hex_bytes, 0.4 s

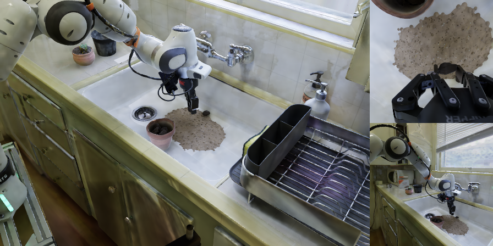R 27 817 1096, 11 99 1, -28 2 96, 38. Camera 918, 0 63 78, 100 0 0

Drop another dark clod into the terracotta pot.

A2A6C966B800800800FFD
